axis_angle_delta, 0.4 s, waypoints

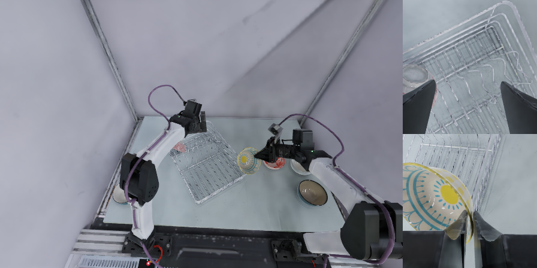R 347 -164 190, 44 79 -43, 73 -59 -34, 5. L 488 137 200, 74 -2 -67, 8 -99 11, 79. Camera -83 70 830, 65 3 -76, 4 -100 -1

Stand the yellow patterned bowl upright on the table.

right position: -6.6 -7.8 -3.1; rotation: -0.46 0.83 -0.31 26.8; gripper: 0.0
left position: -1.9 5.4 -2.5; rotation: 0.96 0.23 -0.15 35.0; gripper: 7.9
